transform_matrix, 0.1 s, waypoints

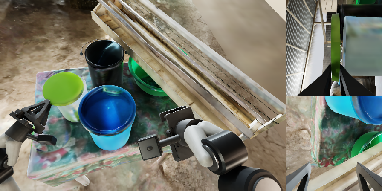R 421 -148 284, 37 19 -91, 82 41 41, 67. L 516 241 190, 90 -42 7, 7 -3 -100, 12. Base. Camera 239 -44 711, 56 -5 -83, 7 -99 11
right matrix: -0.449 0.815 0.366 0.421 0.893 0.406 0.194 -0.148 0.010 0.414 -0.910 0.284; gripper: 0.067
left matrix: -0.421 0.066 0.904 0.516 -0.907 -0.026 -0.421 0.241 -0.004 -0.997 0.071 0.190; gripper: 0.012
base: 0.000 0.000 0.000

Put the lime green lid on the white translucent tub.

right matrix: -0.449 0.813 0.370 0.421 0.893 0.403 0.199 -0.149 0.013 0.420 -0.907 0.285
left matrix: -0.420 0.072 0.905 0.517 -0.907 -0.034 -0.419 0.241 0.001 -0.997 0.079 0.191; gripper: 0.000
